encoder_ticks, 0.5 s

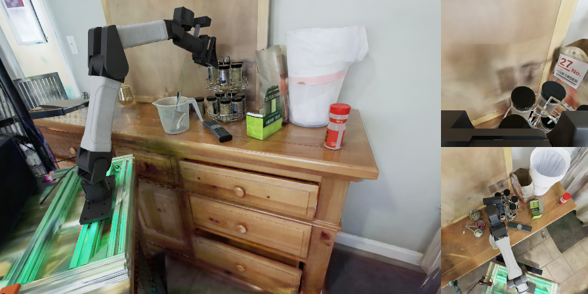R joints 38 118 123 -31 12 5, 475 332 220, 82 37 -43, 42 -91 1, 41. Camera 207 -587 340, 25 85 -47, 95 -32 -7
2482,3390,3443,1695,2188,2110,41

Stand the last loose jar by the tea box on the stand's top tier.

2482,3367,3396,1728,2189,2110,0
